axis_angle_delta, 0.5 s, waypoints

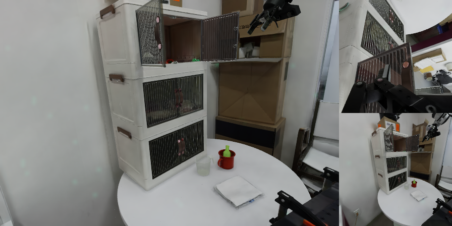R 606 -267 694, 17 60 -78, -96 28 0, 87. Camera 4 493 601, 86 -43 -28, -47 -88 -6

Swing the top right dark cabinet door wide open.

position: -0.4 -0.4 0.0; rotation: -0.24 -0.51 0.83 0.3
